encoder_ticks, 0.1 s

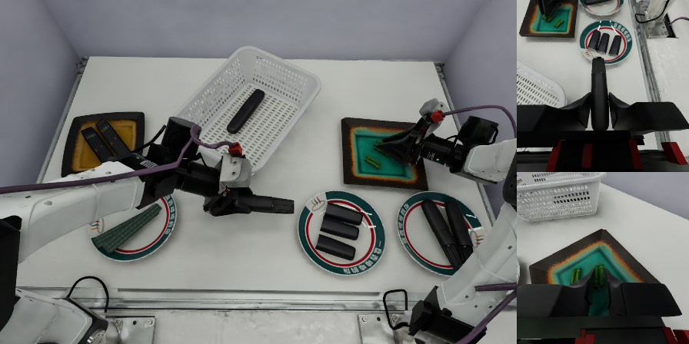R joints -25 123 60 18 -71 -39, 440 -337 38, 60 77 -24, 77 -63 -8, 18. L joints -29 93 50 -7 54 44, 253 19 111, -7 -89 -45, -100 8 0, 35. Camera 1 5 707, 47 -1 -88, -2 -100 1
1767,3446,2726,2257,1239,1603,18,1717,3110,2615,1973,2663,2550,35

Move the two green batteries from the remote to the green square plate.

1763,3461,2733,2330,1249,1611,5,1717,3110,2615,1973,2663,2550,0
